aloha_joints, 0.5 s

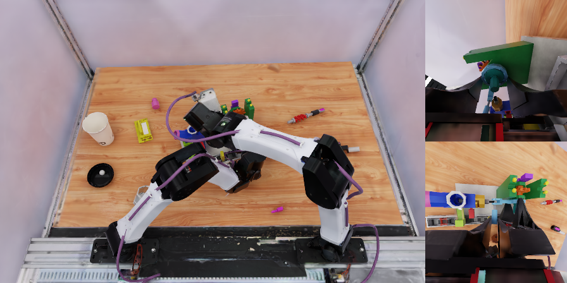R joints 54 111 93 -40 34 23, 335 17 149, 71 4 -70, 27 -94 22, 13. L joints -60 138 73 57 -59 92, 398 -47 93, 100 0 -7, -7 15 -99, 59. Camera -179 3 955, 51 4 -86, 1 -100 -4
[-1.040, 2.402, 1.281, 0.992, -1.030, 1.604, 0.68, 0.945, 1.936, 1.617, -0.691, 0.588, 0.407, 0.15]

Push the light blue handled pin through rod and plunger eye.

[-1.031, 2.419, 1.267, 1.097, -0.991, 1.578, 0.21, 0.948, 1.944, 1.598, -0.668, 0.580, 0.400, 0.00]
